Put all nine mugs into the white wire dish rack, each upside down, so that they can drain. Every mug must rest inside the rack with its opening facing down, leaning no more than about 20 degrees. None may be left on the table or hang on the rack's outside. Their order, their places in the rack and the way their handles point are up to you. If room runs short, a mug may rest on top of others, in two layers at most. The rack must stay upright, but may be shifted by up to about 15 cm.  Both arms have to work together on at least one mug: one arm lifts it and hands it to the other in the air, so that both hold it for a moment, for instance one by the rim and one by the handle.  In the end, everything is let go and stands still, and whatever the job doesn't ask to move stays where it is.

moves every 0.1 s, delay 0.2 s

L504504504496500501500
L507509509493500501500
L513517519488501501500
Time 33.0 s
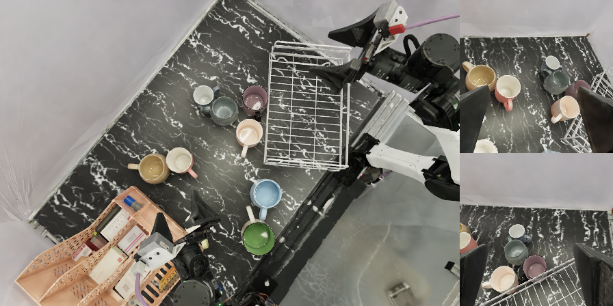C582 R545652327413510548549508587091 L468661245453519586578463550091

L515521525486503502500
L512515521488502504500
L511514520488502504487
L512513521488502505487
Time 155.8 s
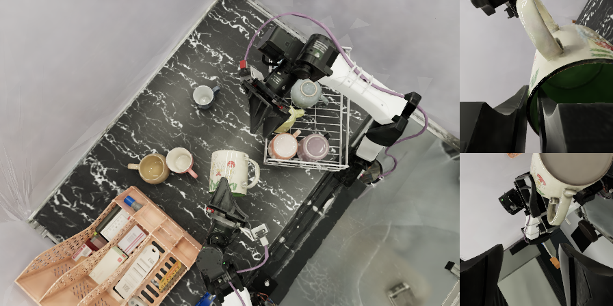C582 R513680286441541431556583500060 L496693259538500592518598492006

R498497499505501504500 L501461498516500510495
R499497501505501504500 L501465498514500509495
R499497502505501504500 L500468499512500507495
R500497502505501504500 L500474499509500505495
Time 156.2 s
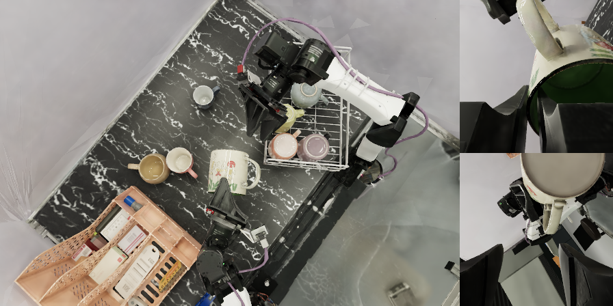C582 R512682285442541430558581499060 L496689259539496592512599499006

R500497502505501504500 L500481499506499503495
R500498502505501503500 L499492500503499501495
R500499502504501502500 L498500500
R499502502503501500500 L498504501
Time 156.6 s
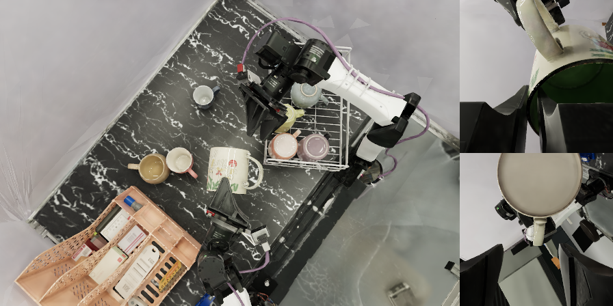C582 R512681285441540430556583500060 L496681259541490591507599508006

R499504502 L498504501
R499503502 L498504501
R499502501 L498504501
L498504501
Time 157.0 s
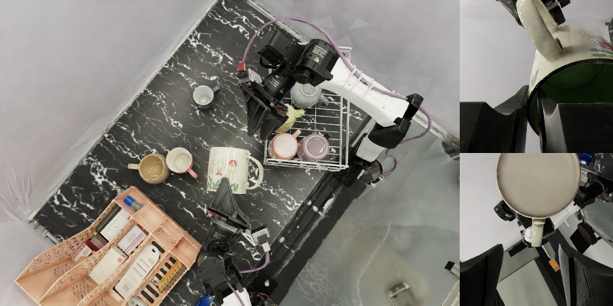C582 R512681285440541432555583501060 L496681258541489590506599509006

L498504501
L499504501
L499504500
L500504500
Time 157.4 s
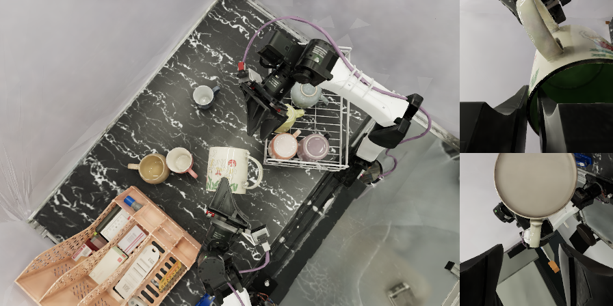C582 R512681285440542432556583502060 L496681259540489591506599509006

L501504500
L500503500
L500503500
L501502500
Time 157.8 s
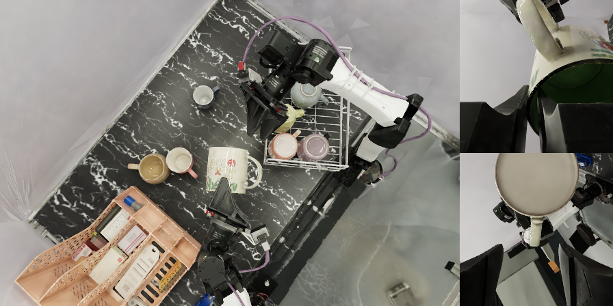C582 R512681285440542432556583502060 L496681259540490591507599508006

hold
hold
hold
hold
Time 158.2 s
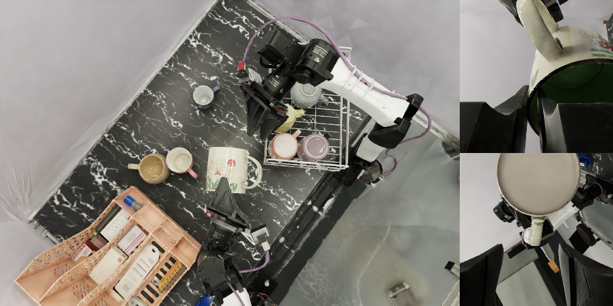C582 R512681285440542432555583502060 L496681259540490591507599508006

hold
R497504495501500499500
R494507490502500498500
R490510479502499497500
R486513472502500496500
R486512467501501496500
R488507468502502498500
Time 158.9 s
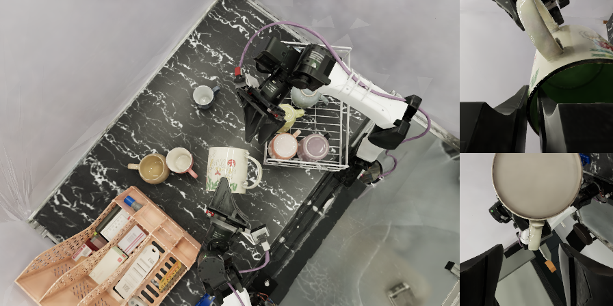C582 R510683281442544431556582505060 L496681259540490591507599508006

R491501474502503500500
R493497480501504502500
R494498485501505501500
R494499488500504501500
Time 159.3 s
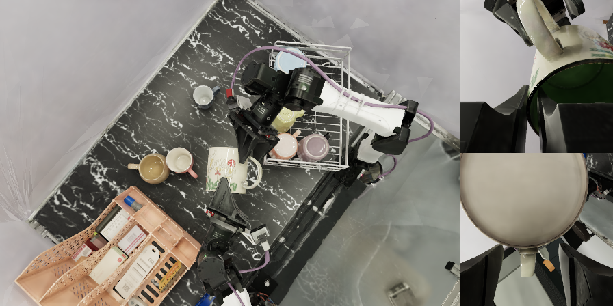C582 R507687269447547429560580508060 L496681259540490591507599508006

R495499490500504501500
R496499491500504501500
R497498494500504501500
R498496494500503502500
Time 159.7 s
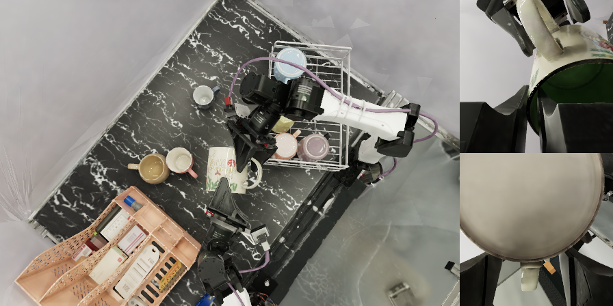C582 R506688265447547430560579507060 L496682259540490591507599508006

R498496494500503502500
R499498493
R499498494
R499497497500503502485
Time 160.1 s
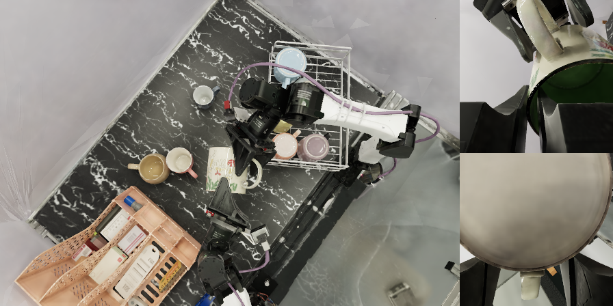C582 R505688262446547430560579507060 L496682259540490591507599508006

R499496500500503502485
R500496501500503502489
R500497501
R500497501
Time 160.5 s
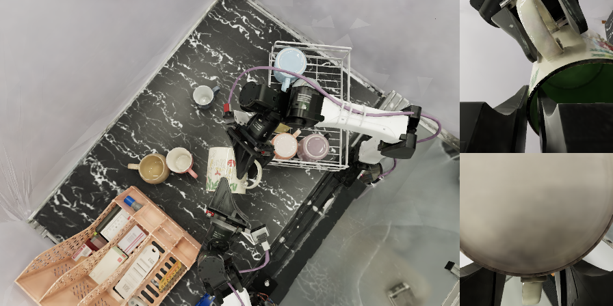C582 R505688261446547430560580507046 L496682259540490591508599507006

R500497501
R500497501500501501460
R500498501500501500460
R500500500500500500469
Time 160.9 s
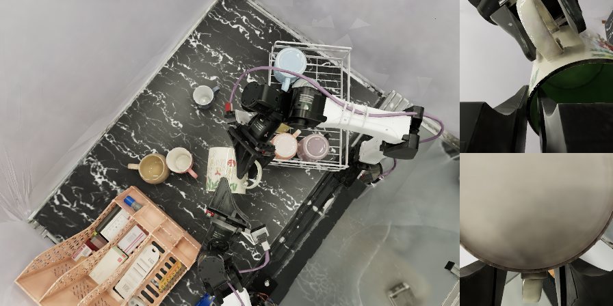C582 R505688261444546431560580506039 L496682259540490591508599507006

R499500500501499502487
R499500500501499502487
R499500500501499502487
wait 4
R500499500 L500502501499501499527
R501499499 L500503501499501499527
R501496508 L501504494498501498523
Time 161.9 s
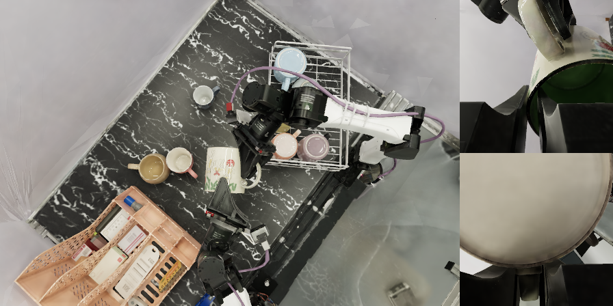C582 R505688261444547431561579504014 L495681259539489591506599509007

R502490516498498501490 L501512488495502497500
R506492529503502500490 L499517478493500495500
R510496540508506498490 L495523470490498493500
R519504547512511495490 L487522478488493489500
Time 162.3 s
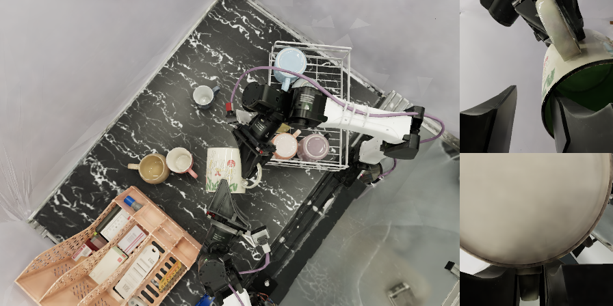C582 R506688262445547431559580508014 L496679257541487590506599512032

R526509546515513492490 L479518490486489486500
R528505534513511494490 L477526503482488482500
R535496526514508496490 L472539514476487478500
R541488522515507499490 L471544518474487476500
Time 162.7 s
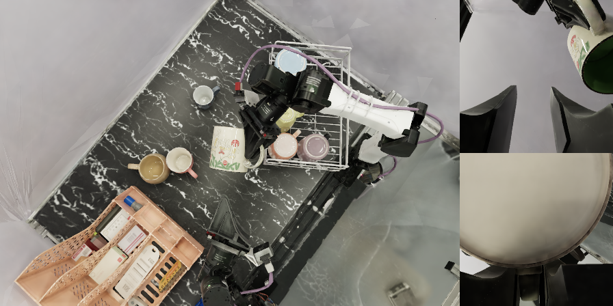C582 R509694276442560445566575512014 L496673248537484591506599515032

R537483518512506500490 L476546517475489478500
R539484521513507500490 L476549518474489477500
R540488523514508499490 L478551518473488476500
R534491519512506498490 L481547515475490479500
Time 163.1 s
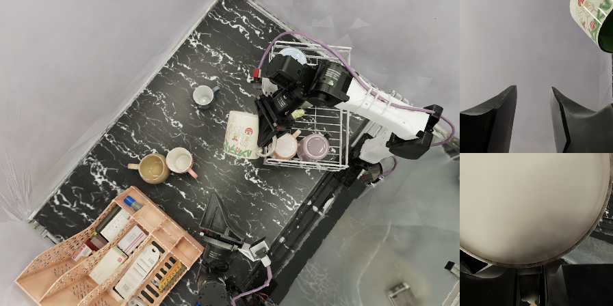C582 R518695284441570459570569519014 L490674250527489596519598506032

R536491522514507498490 L480546514474489479500
R537490523516508498490 L480548514473488478500
R532489520513507499490 L483547512475489480500
R535488523515508498490 L483549512474489479500
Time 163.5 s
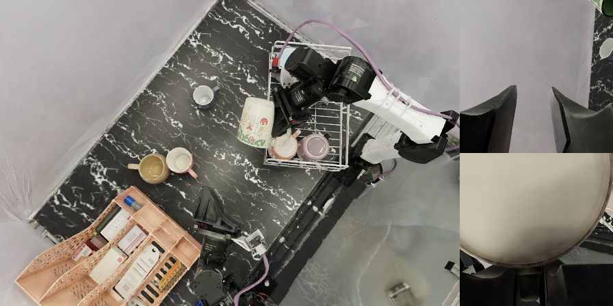C582 R527695291442577474574563524014 L486676254518497598532595497032

R537489524516508497490 L483551511473489478500
R532491521514508498490 L485547510475490481500
R534490524516509498490 L486548509474489480500
R536490527517509497490 L487550508473489480500
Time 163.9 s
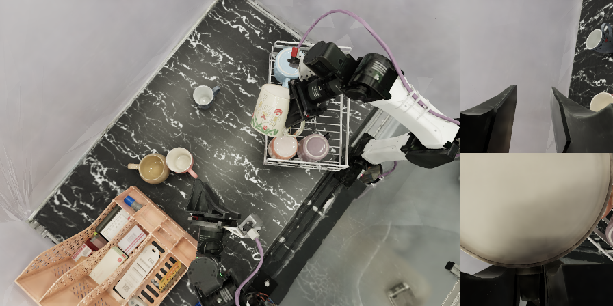C582 R537695298445583490578556529014 L482678258510506599545588490032

R531492523515508497490 L489548506475491482500
R533495527516509496490 L489549506474490481500
R534496529517509495490 L490552505473489480500
R530496525515508496490 L493547504475491482500
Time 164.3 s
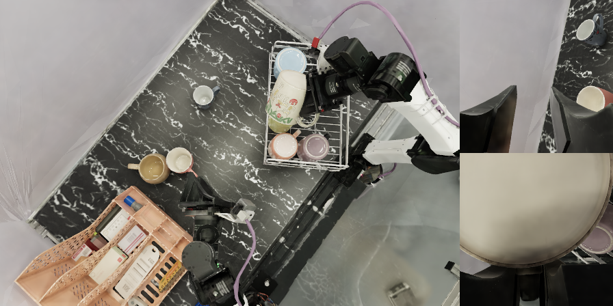C582 R546694305448585506582548533014 L478680262503516599557580485032

R531494530518510496490 L492548503475490481505
R531494533520510496490 L492551502473489480505
R525494531518509497490 L494547501475490483500
R527493536520510497490 L495549501474490482500
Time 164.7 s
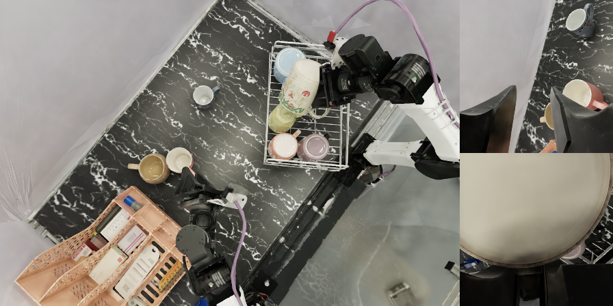C582 R555695312454586521586537534014 L475683265498527596569570482035

R527492540522511496490 L496552499473489481500
R521491536520510498490 L497547498476491483500
R525490539522511497490 L498549498475490482500
R527490542524511496490 L499551496473489481500
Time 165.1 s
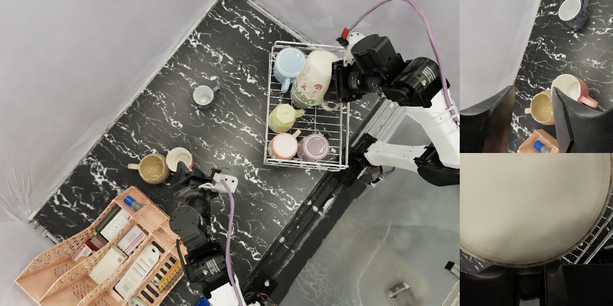C582 R563697317462586533590527534014 L472686268494537593578560481037

R523490539522511497490 L500547496475491483500
R526490541523512495490 L500549495474490482500
R527490543524512495490 L500554493472489480500
R521489538521511497490 L502548491475491483500
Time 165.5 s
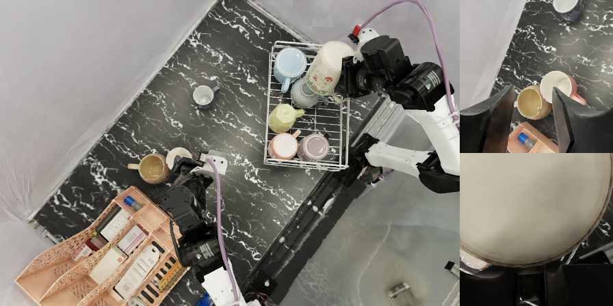C582 R573700325472583548594513531014 L469690273491549587587546484037

R521495537520511497490 L503551492474490482500
R518499536520511498490 L505554489472489481500
R512504531517509500490 L504554493471487479500
R507504526515509502490 L504559492470486478500
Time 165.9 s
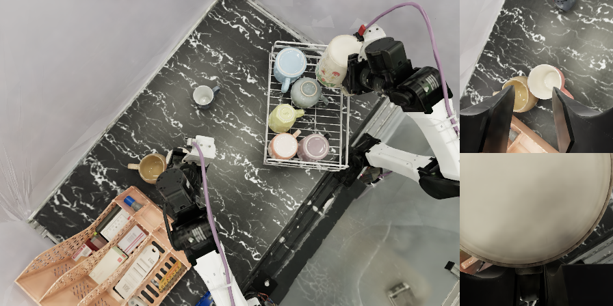C582 R579704331481580557596502528014 L467694276490559580594533488037

R501492523514507504490 L504569490468485476500
R498484522514507506490 L505573489468485476500
R498478522513507506490 L508562484472489481500
R499477521513507506490 L509559481475492484500
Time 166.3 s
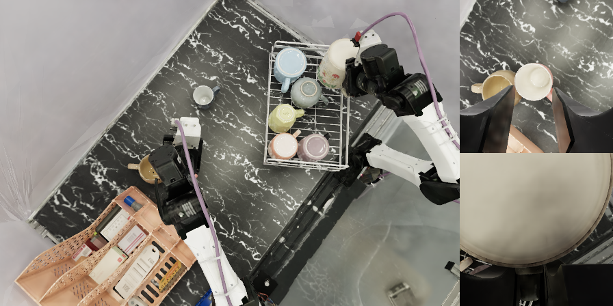C582 R582711333486579560596497527014 L464702281490570571599516498037

R500479519511507506490 L510552478477495487500
R500480518511507505490 L508545483481496490500
R500481516510507505490 L506544486482497491500
R499483513509506505490 L507545484482498491500
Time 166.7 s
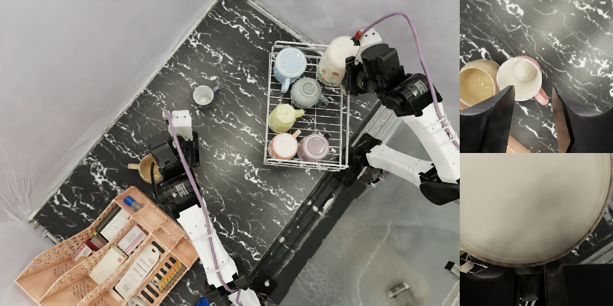C582 R582710334485577562596497527014 L464713283493579562600504506037

R498486509506504505490 L507539483483499492500
R498489505504503504490 L508535481485500494500
R498493503502502503490 L508532480486501495500
R498496501 L508534480486501495500
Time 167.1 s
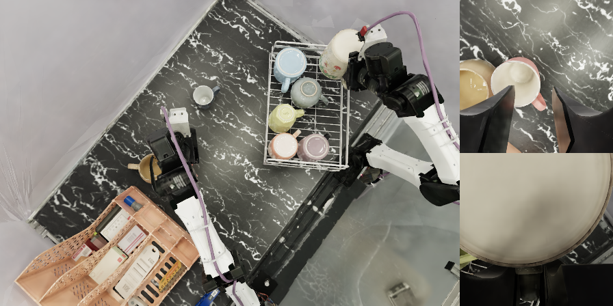C582 R582707338486572568597498522014 L463718284495581558600500509037

L508533480487501495500
R499501498 L507529481488502496500
R500501498 L507524481489502496500
R500501498 L508517481490502497500
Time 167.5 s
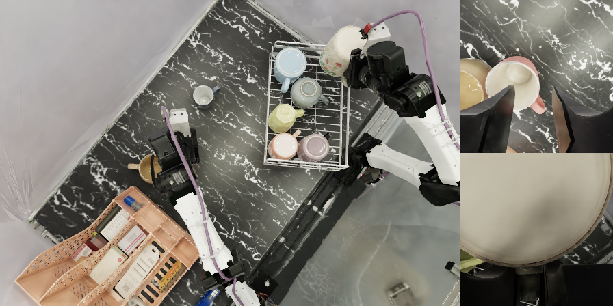C582 R582706338486570570598500520014 L463724284496583556600498509037

L509515481490502497500
L509516479489502497500
L509515478489502497500
L509516478489502496500
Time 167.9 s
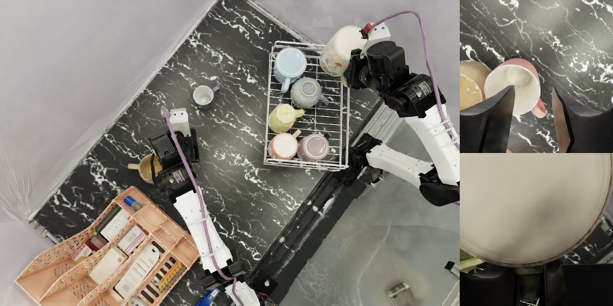C582 R582706338486570570598500520014 L463725285496583556600499509037

L509514479489502497500
L508508481491502497500
L506505485493501498500
L504503489495501499500
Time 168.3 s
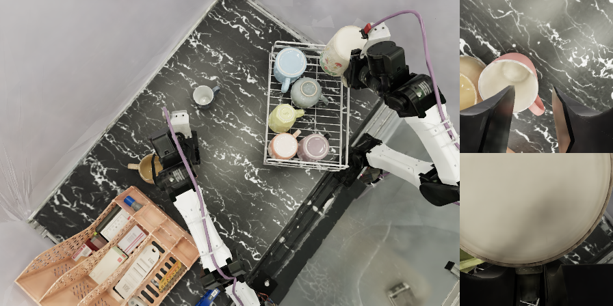C582 R582706338486570570598500520014 L464728283498585552600497509037

L502501493
L501500497
hold
hold
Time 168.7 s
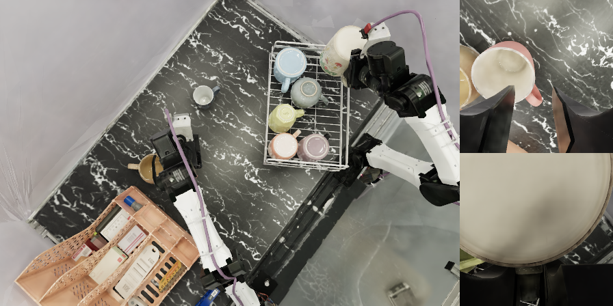C582 R582706338486570570598500520014 L465729280499588548600496509037

hold
hold
hold
hold
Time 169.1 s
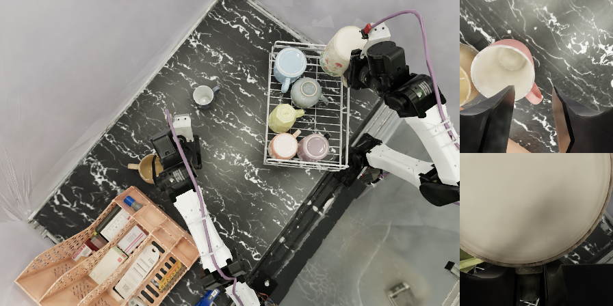C582 R582706338486571569598500520014 L465729279499588547600496508037

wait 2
R499504502
R498509504
R498518505 L499499502
R498527507501500500490 L499499503502500500500
R499537509 L498507506502499501500
R499541510501501500490 L497515509503498501500
R498541512 L498528508502497501500
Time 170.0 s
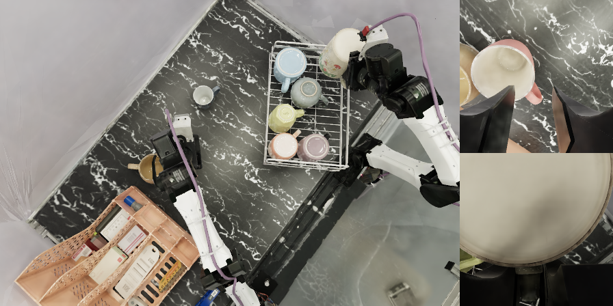C582 R582710338486571569598500521014 L465729279499588547600496508037

R498539513503502501490 L498535509502497500500
R498538514504502502490 L499536508502497500500
R498537513505502502490 L499534509503497500500
R499535512504502502490 L499525508503497501500
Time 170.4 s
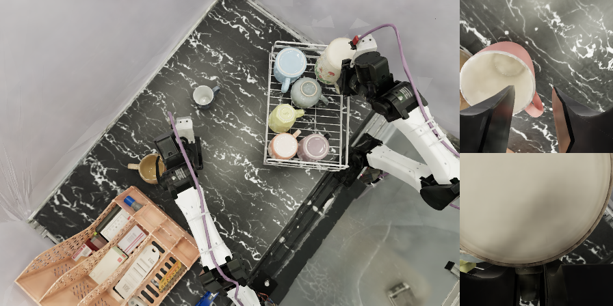C582 R582722338487573567598499520014 L465738279499589546600496509037

R499532511504501501490 L499515507504498501500
R499526511504502501490 L498507508504498501500
R499518509504501501490 L499502506503498501500
R500516508503501501490 L499499504
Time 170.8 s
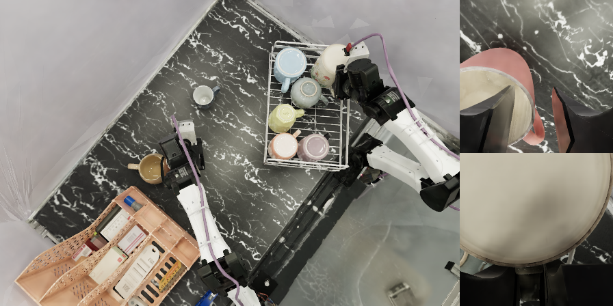C582 R582733339488573568598499519014 L466748280499589545599496510037

R501516507 L500500502
R501518505
R502519503
R502518503500501499490
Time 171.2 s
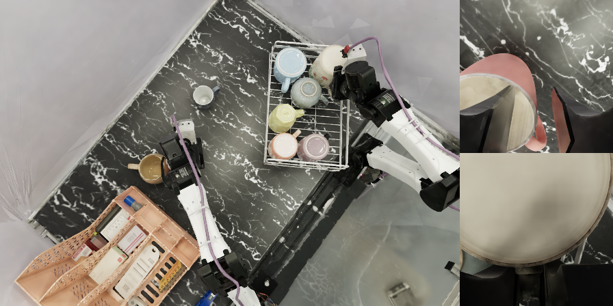C582 R582736341487571569598500519014 L465748281497588547599497511037

R502513504
R502513504
R502516503
R503518502
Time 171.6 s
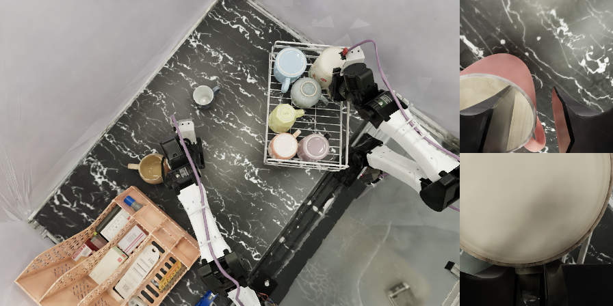C582 R582739340487571569598500519014 L465748281497588547599497511037

R503516502
R503513502
R502510503
R502510503
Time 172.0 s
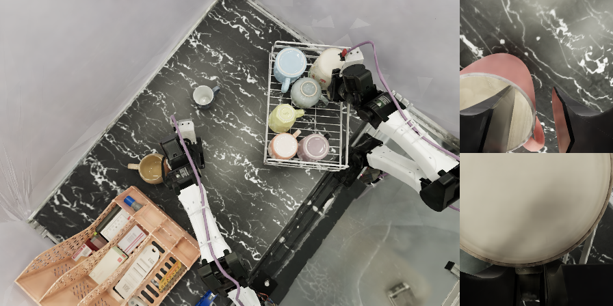C582 R582740340487571569598500519014 L465748281497588547599497512037

R503511502
R503510502
R503507501
R502503501
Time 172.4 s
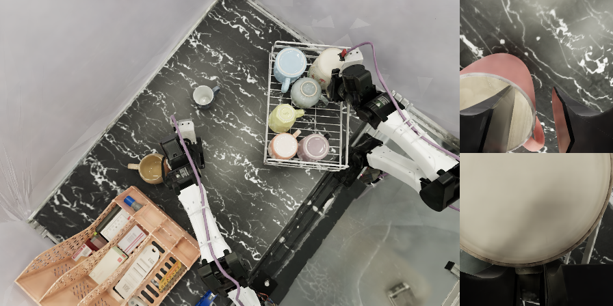C582 R582742341487571569598500519014 L465748281497588547599497512037

R501502500
R502502499
R502502499
R502502499
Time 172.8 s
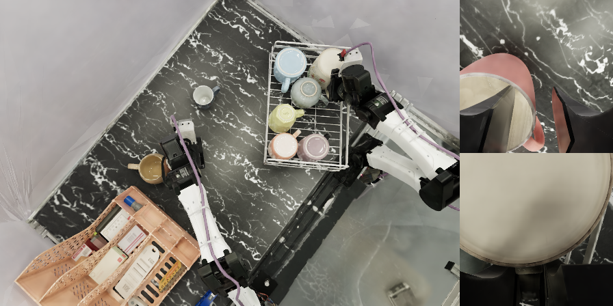C582 R582743341487571570598500518014 L465748281497588547599497512037

R502502499
R502502499
R502502499
R502502499
R501502499
R501502498
R501501498
R501502498
R501502498
R501501498
R501501498
R501501498
R501501498
R501502498499500499522 L501501499500500500463
R501502498499500499522 L501501499500500499463
R501494496499500499520 L502491498499500499477
R500488492 L503479497499501498493
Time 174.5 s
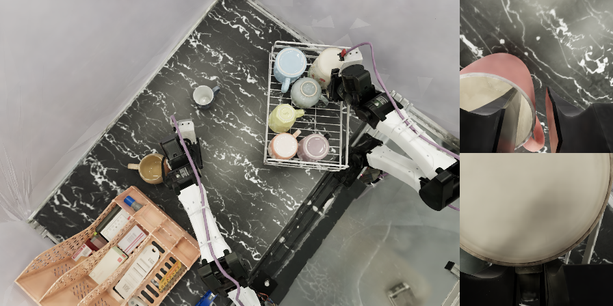C582 R582742342488570571598499518024 L465748281497588547599497512015

R500482489497499500500 L506465499501501496493
R501478487496499500500 L507451504505500494493
R501486486495499500500 L505456509507500495493
R500485481493498500500 L507461508511496491493
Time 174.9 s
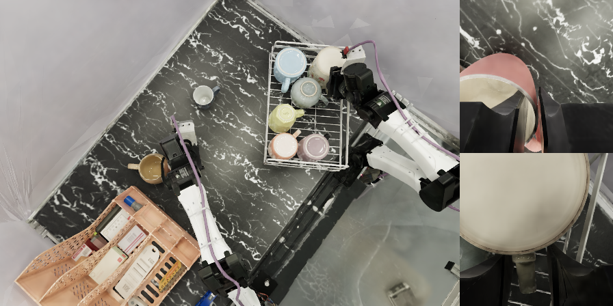C582 R583738343489568573599499516034 L467745279499589545599495512007

R499484476491497500500 L509466504514492487493
R498474472487496505500 L511464503517490484493
R499467470484495510500 L509456505520489485493
R500475469482495511500 L503454511521490489493
